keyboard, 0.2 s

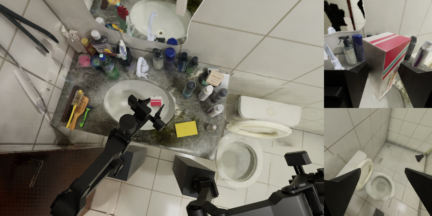R 511 647 -105, 73 66 19, 26 -1 -96, 86. L -20 747 176, 64 25 72, 75 -2 -66, 46. Camera 927, 0 98 20, 100 0 0

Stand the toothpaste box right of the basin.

L> d39 f3 s38 e10 x45
